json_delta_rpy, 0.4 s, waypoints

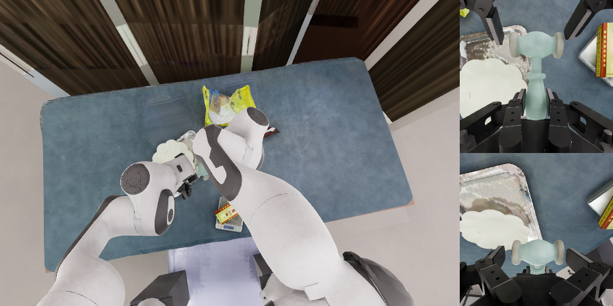R 482 -50 138, -18 54 -83, -94 -33 -2, 85. L 453 27 140, 7 -18 -98, -94 -35 0, 27. Camera 322 -104 1009, 22 -5 -97, -20 -98 0

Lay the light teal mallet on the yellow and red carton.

{"right": {"position": {"x": -8.0, "y": 5.4, "z": -1.7}, "rotation": {"roll": 0.5, "pitch": 1.0, "yaw": 0.3}}, "left": {"position": {"x": -3.0, "y": -0.6, "z": -0.2}, "rotation": {"roll": 0.1, "pitch": 0.2, "yaw": -0.2}, "grip": 0.00}}
